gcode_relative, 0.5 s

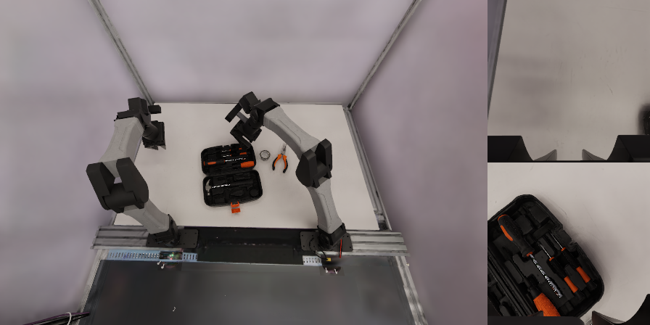R 385 10 114, 15 42 -89, 87 -48 -8, 58. L 348 386 128, 39 6 -92, 14 -99 0, 30. Camera -123 14 843, 49 1 -87, 2 -100 0

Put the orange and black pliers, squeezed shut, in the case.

T1 G91 G1 X-5.1 Y-58.6 Z-7.3 A-5.6 B0.5 C-41.3 S67.7
T2 G91 G1 X0.0 Y0.0 Z0.0 A0.0 B0.0 C0.0 S30.1
